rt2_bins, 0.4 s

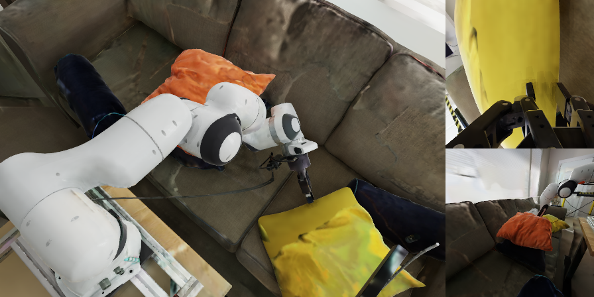R 545 -308 252, -41 -78 -47, 61 15 -78, 29. Camera 87 -297 1316, 33 30 -89, 67 -75 0

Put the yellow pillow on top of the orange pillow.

0 128 128 128 128 129 128 255
